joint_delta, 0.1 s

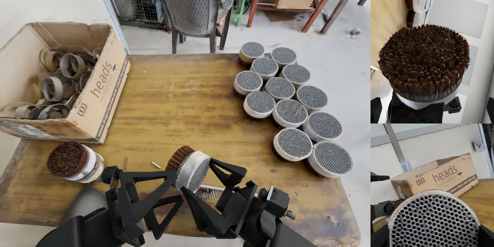R joints -21 16 31 -62 -38 39 -15, 495 -33 134, 61 77 19, 78 -53 -34, 76. L joints 10 11 4 89 80 25 -59, 465 11 147, 55 -83 -13, 29 4 96, 100. Camera 444 -28 443, 46 8 -89, 6 -100 -6

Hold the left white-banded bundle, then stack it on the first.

R495503499501501501498484 L555502477401522476538501
